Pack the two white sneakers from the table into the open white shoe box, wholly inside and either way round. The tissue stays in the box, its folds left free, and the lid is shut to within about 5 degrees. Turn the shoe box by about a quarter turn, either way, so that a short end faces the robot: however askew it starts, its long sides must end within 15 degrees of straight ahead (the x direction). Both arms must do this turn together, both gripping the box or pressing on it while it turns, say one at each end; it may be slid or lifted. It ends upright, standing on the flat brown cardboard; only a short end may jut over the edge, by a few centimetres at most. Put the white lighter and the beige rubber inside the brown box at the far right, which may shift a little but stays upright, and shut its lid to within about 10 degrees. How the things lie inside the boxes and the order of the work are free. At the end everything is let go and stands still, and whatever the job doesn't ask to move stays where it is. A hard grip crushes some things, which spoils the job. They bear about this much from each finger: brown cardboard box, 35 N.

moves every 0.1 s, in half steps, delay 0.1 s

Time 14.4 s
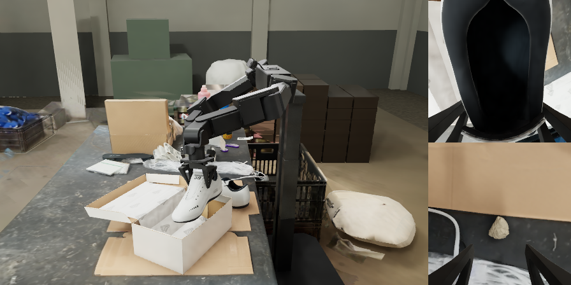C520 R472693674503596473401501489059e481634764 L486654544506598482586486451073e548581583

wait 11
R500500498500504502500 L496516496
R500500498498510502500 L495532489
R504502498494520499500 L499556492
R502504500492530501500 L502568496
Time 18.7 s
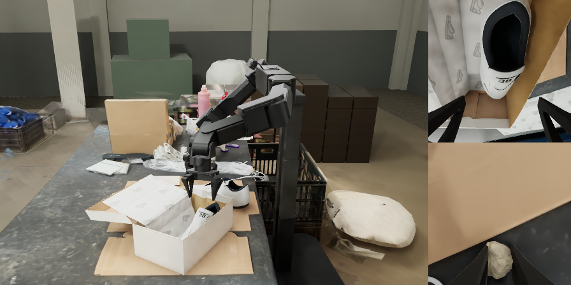C520 R471706672484593466409500541024e490650765 L490665544495596474593495463089e554587581

R497424512506492499495 L541504527491482523506
R492416519506492501506 L538500524489482523500
R489428543508492501500 L540498525490480521500
R483440563510494499500 L539498528492480519500
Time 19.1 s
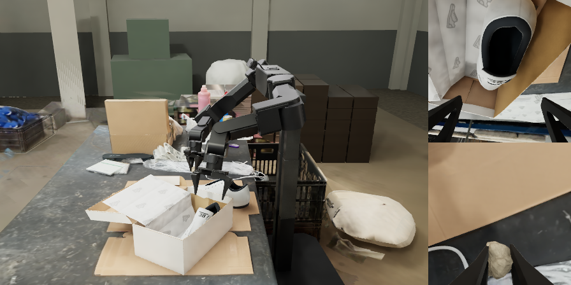C520 R473696674490596473407501536023e487645765 L496665547482592464597511480095e567588579

R484444571512494499500 L534500534492478515500
R485440565510494501500e464430550 L532502540495476511500
R491438561508492499500e462420548 L525504547497476508505
R484442569513490506500 L524504553501472506505
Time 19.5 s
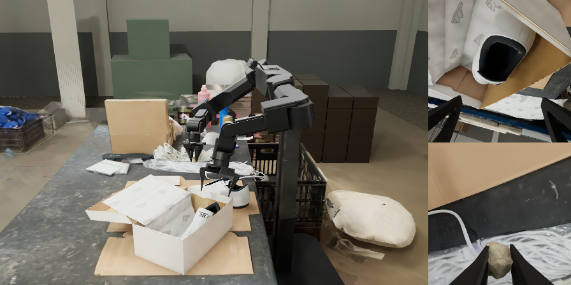C520 R473688686496598482406502533023e483638774 L500665555480588456598522499096e574588578

R492454572512494499500 L519506561504472502500
R498460570510494497500e484436553 L517508564504472500500
R494460572508498499500e484428557 L514510570506472501500
R485458577509500505500 L514516576508474499500
